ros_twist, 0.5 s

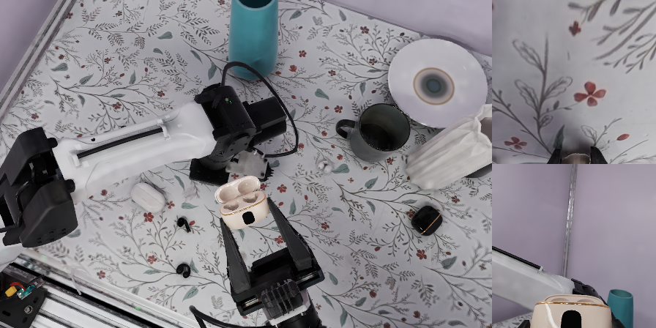R 248 6 296, 63 68 39, 70 -70 9, 54. L 352 127 14, -4 20 -98, -98 -18 0, 20. Camera 185 -14 757, 25 10 -96, 37 -93 0

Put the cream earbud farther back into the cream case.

right_twist: {linear: {x: 0.000, y: 0.000, z: 0.000}, angular: {x: 0.00, y: 0.00, z: 0.00}}
right_gripper: {position: 0.049}
left_twist: {linear: {x: 0.002, y: -0.002, z: 0.007}, angular: {x: -0.02, y: 0.00, z: 0.00}}
left_gripper: {position: 0.012}
